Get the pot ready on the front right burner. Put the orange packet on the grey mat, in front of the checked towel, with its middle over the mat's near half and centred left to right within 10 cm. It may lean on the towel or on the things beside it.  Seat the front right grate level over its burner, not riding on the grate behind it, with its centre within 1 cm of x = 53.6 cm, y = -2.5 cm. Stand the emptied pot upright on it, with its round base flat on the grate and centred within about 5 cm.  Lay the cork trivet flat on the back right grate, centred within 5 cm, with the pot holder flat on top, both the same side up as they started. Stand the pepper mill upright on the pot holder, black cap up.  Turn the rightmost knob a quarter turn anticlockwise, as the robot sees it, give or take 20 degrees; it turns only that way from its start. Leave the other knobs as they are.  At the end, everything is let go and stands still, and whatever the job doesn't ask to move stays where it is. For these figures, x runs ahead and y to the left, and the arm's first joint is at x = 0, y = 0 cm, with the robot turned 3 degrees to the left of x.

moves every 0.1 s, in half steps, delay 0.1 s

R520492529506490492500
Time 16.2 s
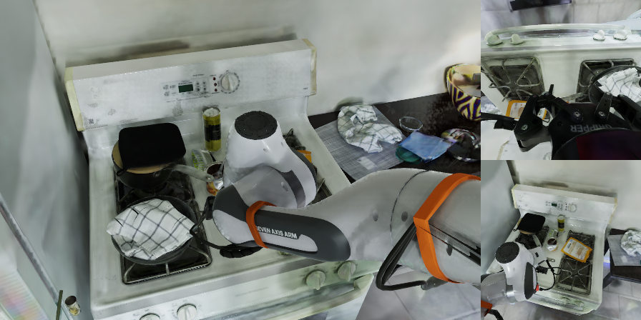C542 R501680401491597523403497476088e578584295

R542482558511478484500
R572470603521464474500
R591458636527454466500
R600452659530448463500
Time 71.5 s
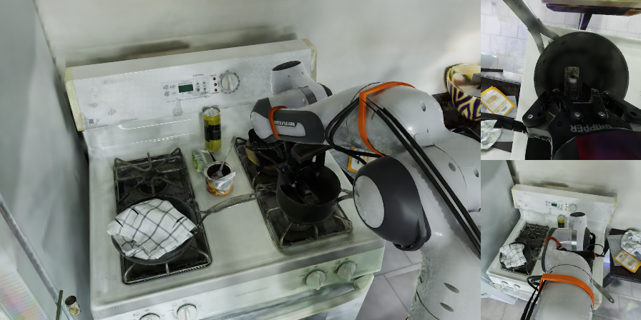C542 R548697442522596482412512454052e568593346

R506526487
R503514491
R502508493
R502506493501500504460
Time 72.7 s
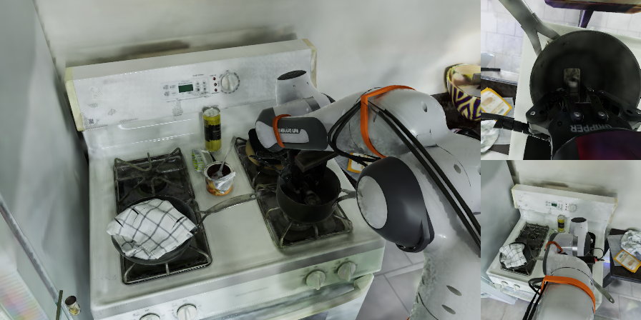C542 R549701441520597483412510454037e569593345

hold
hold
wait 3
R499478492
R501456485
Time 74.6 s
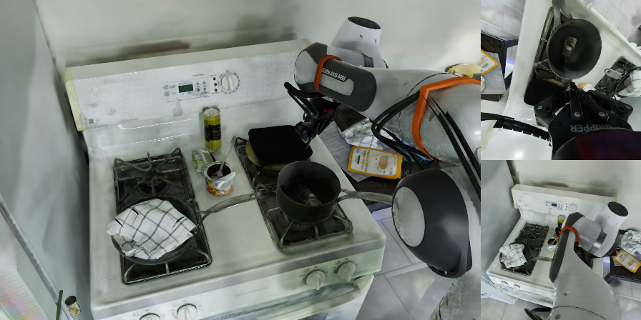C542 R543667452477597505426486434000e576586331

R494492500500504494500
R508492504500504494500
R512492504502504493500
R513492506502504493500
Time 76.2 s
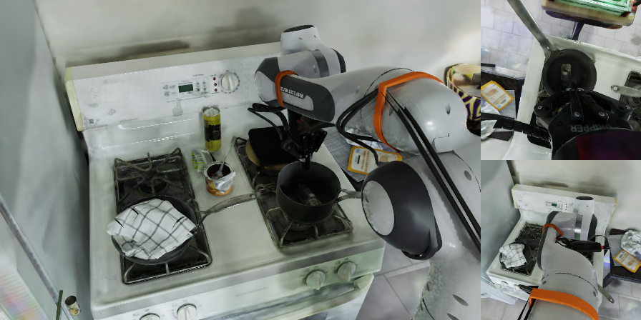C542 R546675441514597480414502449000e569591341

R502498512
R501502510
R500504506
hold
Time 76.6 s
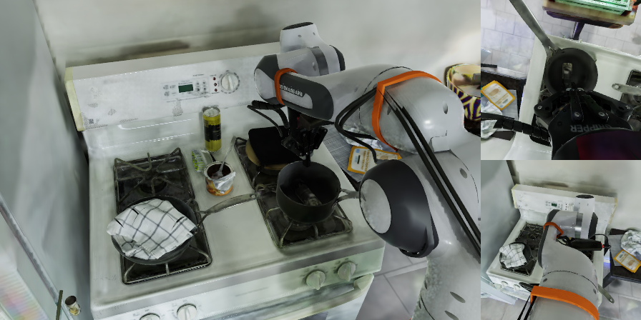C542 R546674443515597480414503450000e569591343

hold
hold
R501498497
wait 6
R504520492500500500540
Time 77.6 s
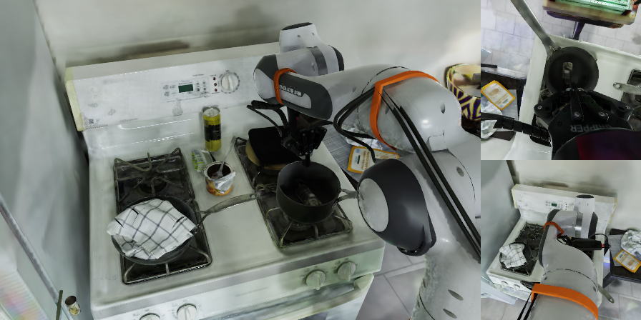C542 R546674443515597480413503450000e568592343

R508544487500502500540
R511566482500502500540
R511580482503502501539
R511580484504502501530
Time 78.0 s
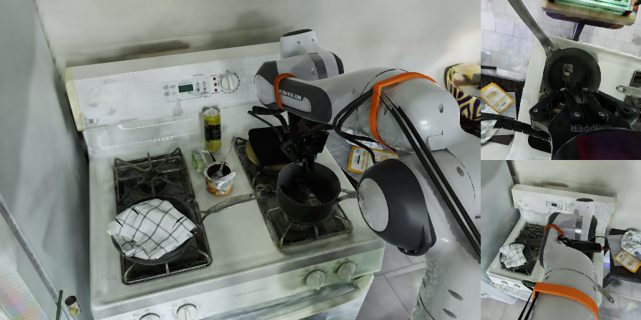C542 R547679442516596479413503450026e569592343

R511576484505502503521
R510570486505502503511
R510564486
R508560487
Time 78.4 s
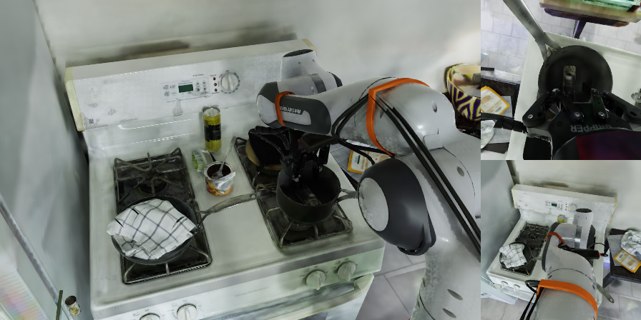C542 R548690440516596478413503451052e569592344

R508558487
R508558487
R509558489
R508544493
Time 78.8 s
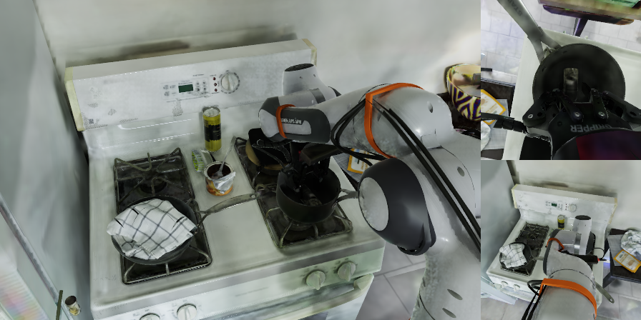C542 R549697438515596478413503451052e569592344

R505530496
R503518501
R501512504
R501510504504500501460
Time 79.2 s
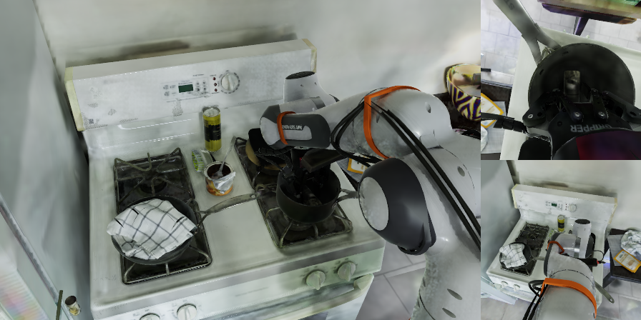C542 R550701437515596478413503451052e569592344

R501510504504500501460
R501508502503502501460
R500506500503502501462
R499504498503500501463
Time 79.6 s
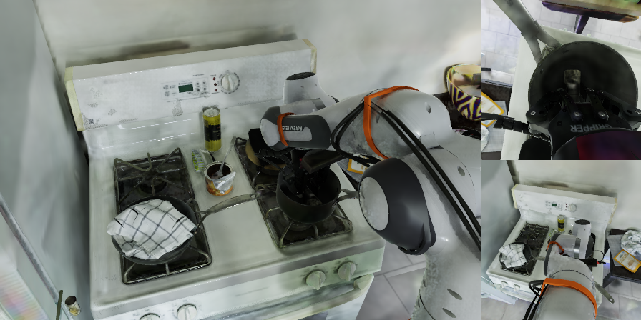C542 R550701437515597479413503451037e569592343

R499504498501500502463
R499504498500500500463
R499504498
R499504498
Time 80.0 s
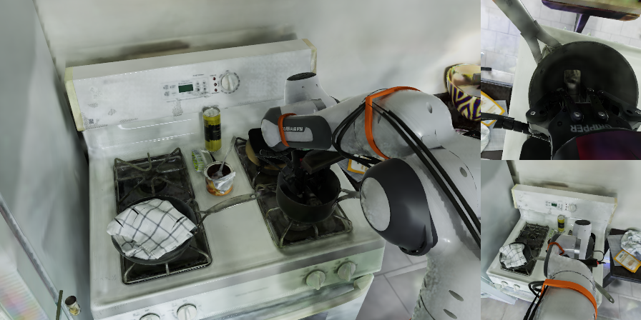C542 R550701437515597480413504452037e569591343

R499504498
R499504498
R499504498
R499504498
R499504498
R499504498
R499482492
R497460484
R496420482
R498382480
R498338488501498504490
R497310499504498505490
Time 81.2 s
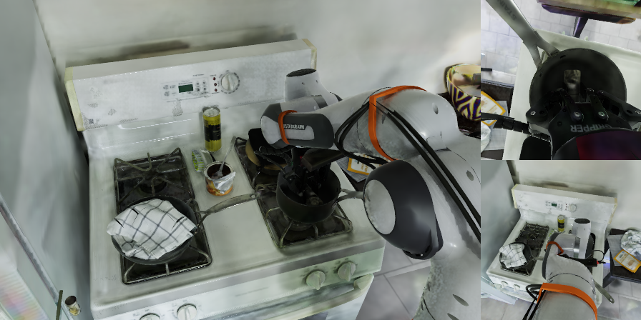C542 R550696435515597480412503452037e570590340

R487322532517486526490
R478348560528474546490
R472390581536464564490
R473424597543460572490
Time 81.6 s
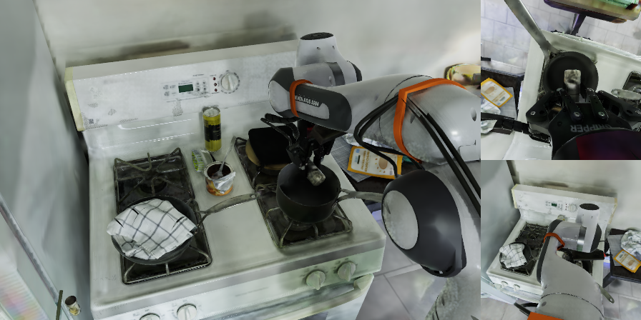C542 R547675440503599490415498447037e573587333

R473446604547458573490
R472456600549456572490
R467458599551456572490
R464454602553456573490
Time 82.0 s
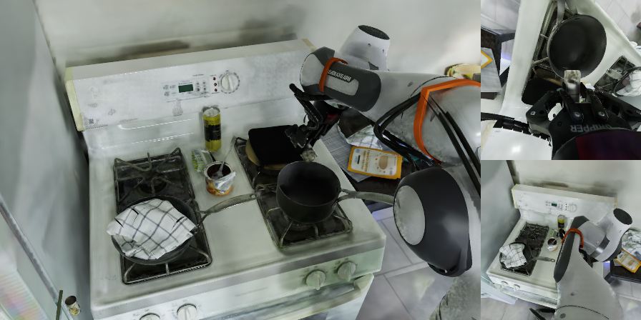C542 R544670453471595507429483432037e576586331

R464454609555456572490
R464452615557456572490
R463450624559456571490
R458446628558454574490
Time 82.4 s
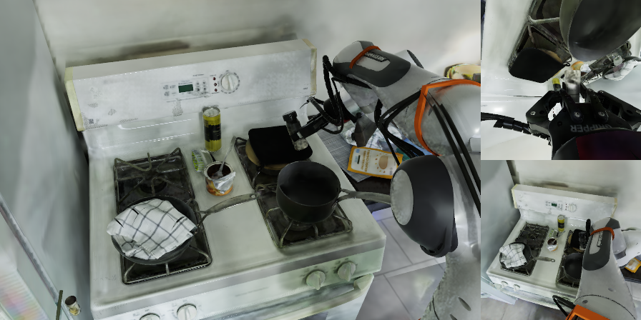C542 R540668467432571520453479414037e578590339

R455460633560454575490
R451474638562454574490
R450526624551462559490
R451572607542470543490
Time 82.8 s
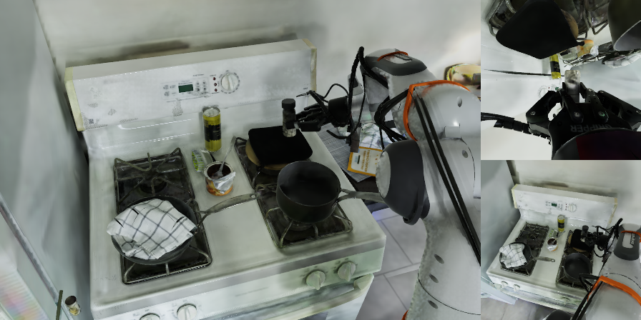C542 R535669482409537519475487404037e580600358

R455578580530478526490
R459562562525484517490
R468510544521488512490
R480468534520490510490
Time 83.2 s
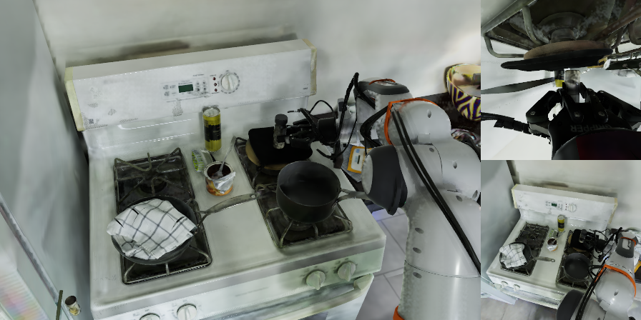C542 R530689490404525515483492402037e582616374

R485442526520492508490
R490442520517492507490
R489446516517492507490
R490448514515492508490
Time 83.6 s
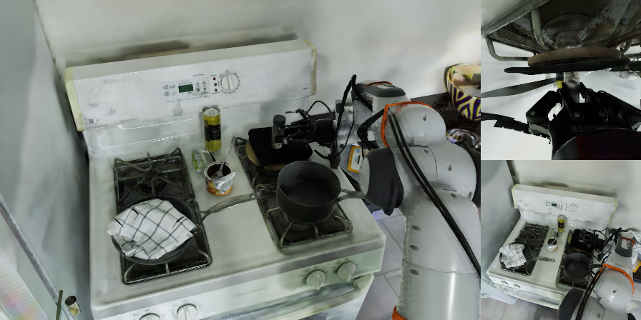C542 R530689493404524514484494402037e583619376

R491456511513494506490
R495472510508496506490
R497488505505498503490
hold
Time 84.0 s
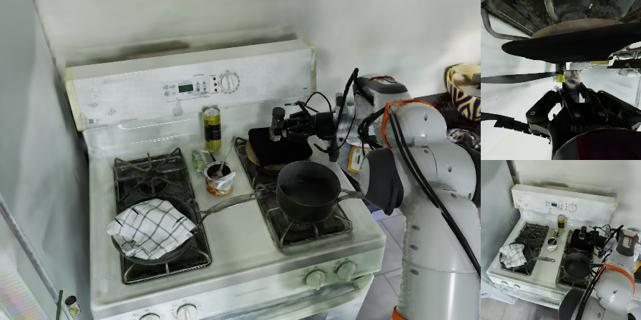C542 R528683494403520513487499401037e583620376

R501504502
hold
hold
hold
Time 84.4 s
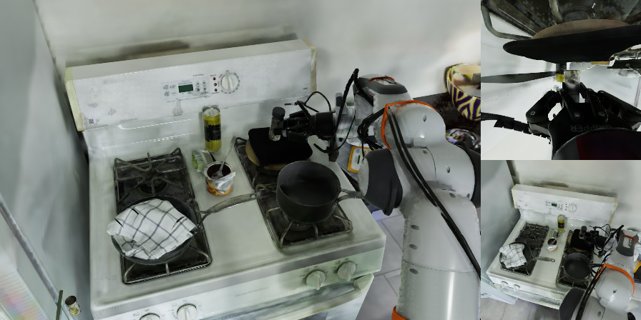C542 R528684494403520513487500401037e583621377

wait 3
R497510497
R497520497
R497530497
R497538499
R497542499
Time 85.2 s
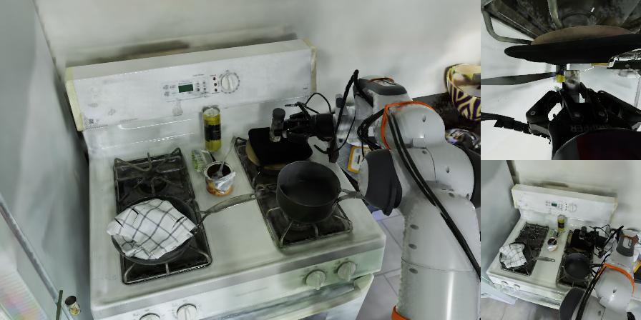C542 R529685494403520513487499401037e583621378

R497542499
R498530501
R499518503
R499508503
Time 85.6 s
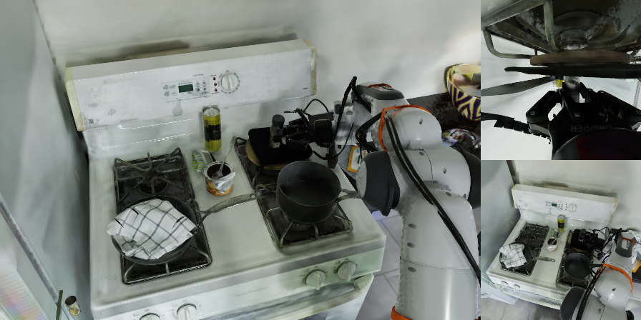C542 R528691494403520512487499401037e583623379

R499504503
R499504503
R499504503
R499504503502500499533
R499504503500500500533
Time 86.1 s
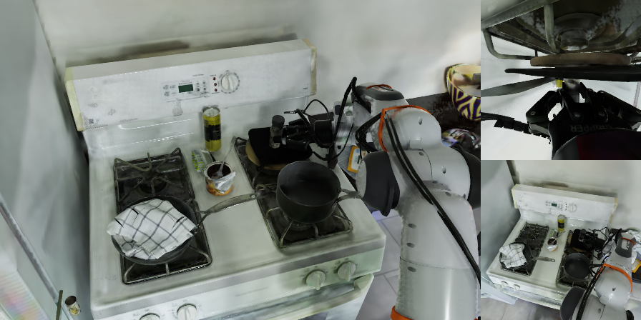C542 R528691494403520512487499401037e583623379

R499502503499500498533
R499504503499500498525
R498504501499500498516
R498506501499500498506
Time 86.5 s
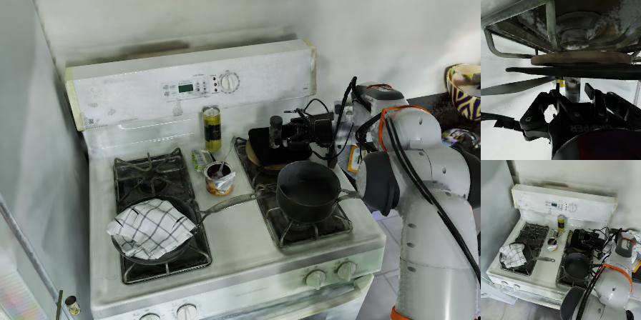C542 R528690494403520512487500401067e583623379

R498506501
R498506501
R501504502
hold
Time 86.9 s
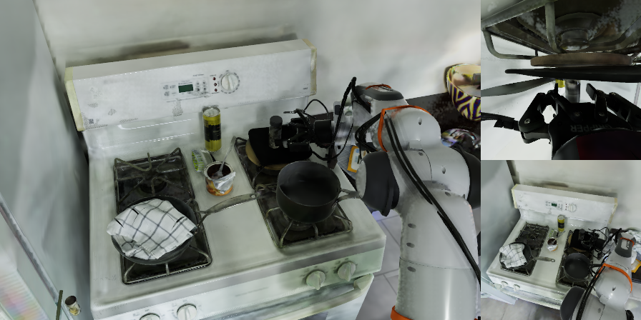C542 R528691494403520512487500401070e583624379

hold
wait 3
R525496494
R552490491
R574458488
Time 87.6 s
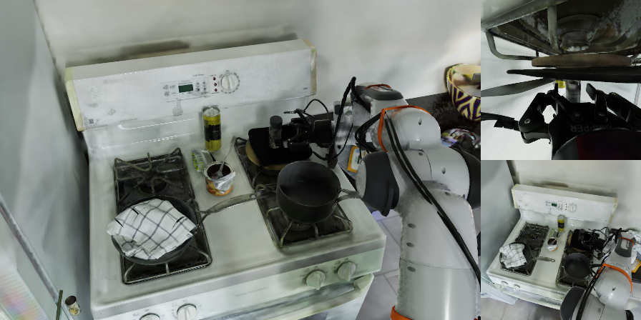C542 R529691494403521513487500401070e583623379

R587424484
R569370479
R548328478
R531312454490504495500
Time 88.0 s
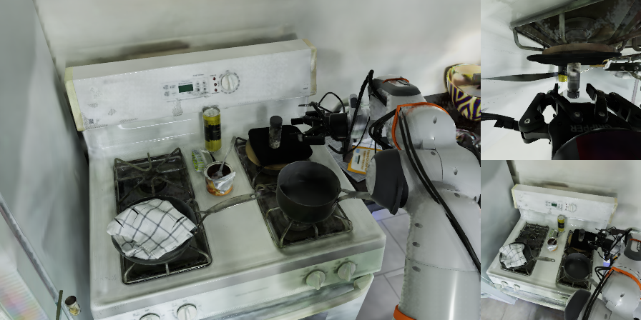C542 R540682495403521514486501401070e587620376

R525314429486512488500
R533366376473526475500
R541422331463542464500
R544478294457552457494
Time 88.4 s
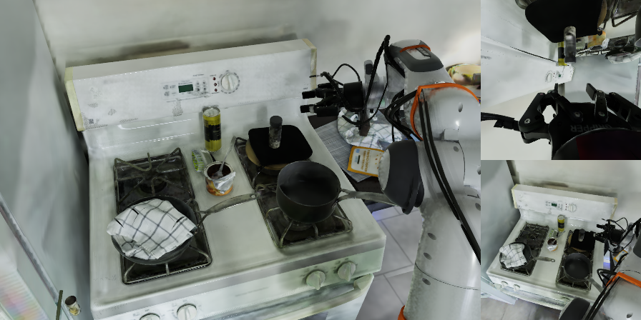C542 R545657490406530518480497402070e586606363

R543510267453556454494
R542536248451558455493
R542550242452560457500
R543552246454560456500
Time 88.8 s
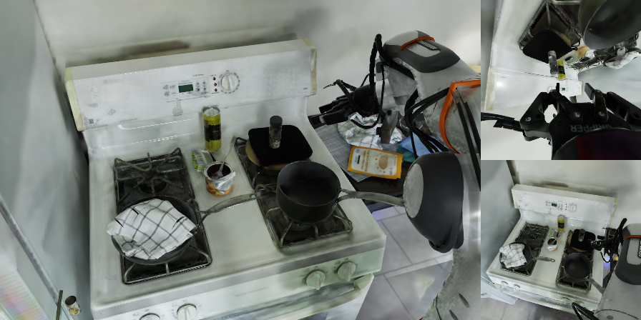C542 R553656467426559532452486414062e582587332

R542550250456560456500
R543548259457560453495
R549550265459560452495
R555552271458560450494
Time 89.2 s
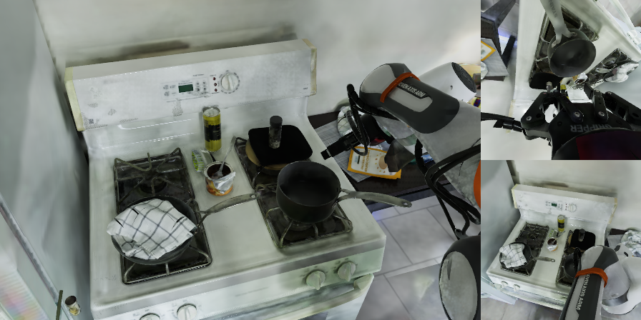C542 R558660436453582532426484435058e578584299

R560556272458562450500
R558552292460556456500
R556548313465552459500
R543540368477538474500
